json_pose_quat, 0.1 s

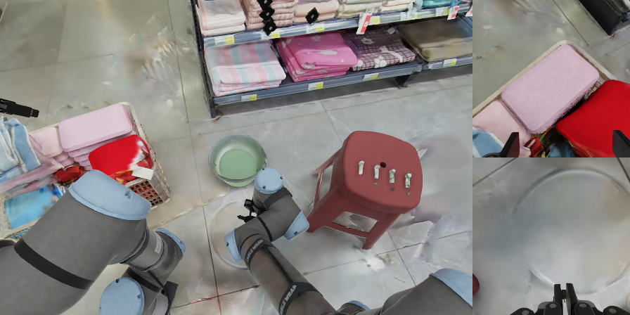R 388 -46 231, 0 -1 -100, 2 100 -1, 8. L 373 678 604, 48 0 -88, 0 -100 0, 87. Camera 87 -38 1171, 47 14 -87, 28 -96 0
{"right": {"position": [0.388, -0.046, 0.231], "rotation": [0.000, -0.012, -1.000, 0.004], "gripper": 0.008}, "left": {"position": [0.373, 0.678, 0.604], "rotation": [0.002, 0.969, 0.002, 0.247], "gripper": 0.087}}

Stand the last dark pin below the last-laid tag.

{"right": {"position": [0.407, -0.094, 0.287], "rotation": [-0.002, -0.012, -1.000, 0.003], "gripper": 0.000}}
